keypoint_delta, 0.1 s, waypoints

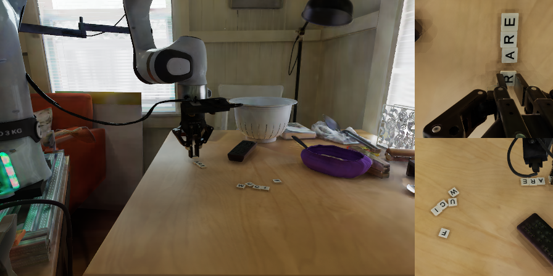R -45 267 794, 0 100 0, -90 0 -43, 17. Camera 291, 0 26 96, 100 1 0

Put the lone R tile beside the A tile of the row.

R500508495485500493515500508
